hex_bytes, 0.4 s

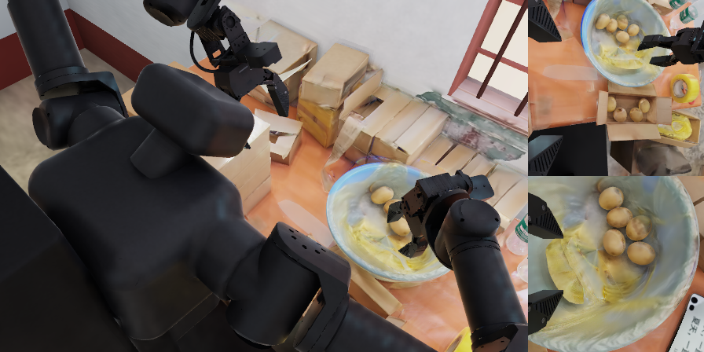R 311 875 513, -6 97 24, 26 25 -93, 66. L 9 665 621, 39 88 -27, -69 8 -72, 108. Camera 1011, 0 79 62, 100 0 0

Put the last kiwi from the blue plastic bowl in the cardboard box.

AAD683A1A90881E8E65E9800800800800800800000
